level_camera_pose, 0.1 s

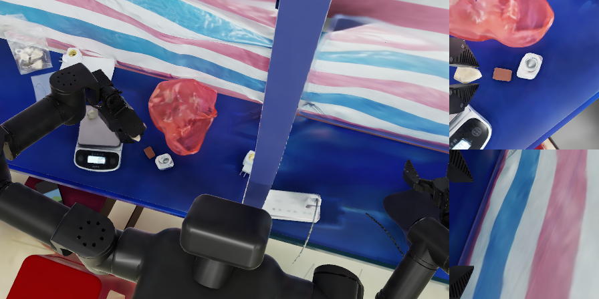R 536 1407 461, -8 59 81, 99 -2 12, 108. L -258 1497 557, 18 98 -6, -77 10 -63, 24. Camera 1572, 0 95 32, 100 0 0
R634852365492559581599498512108 L436874389518598494423510437024

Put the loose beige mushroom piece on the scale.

L412872394526597505446518418020
